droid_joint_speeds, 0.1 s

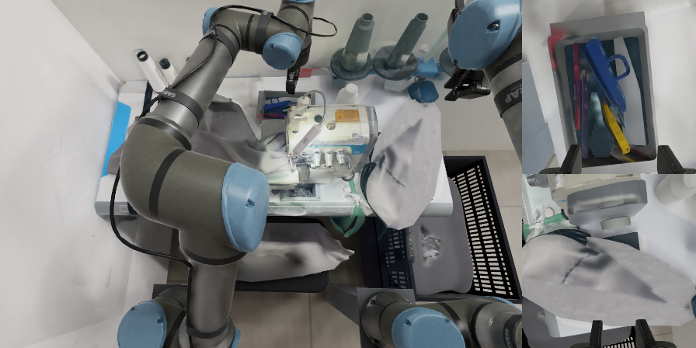R joints -83 -91 -85 -94 89 286, 512 -378 524, 0 0 -100, 99 -16 0, 28. L joints -106 -132 -59 -80 88 -95, 696 -47 318, 0 0 -100, 98 -20 0, 60. Camera 146 7 1041, 32 6 -95, 1 -100 -6

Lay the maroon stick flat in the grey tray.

done
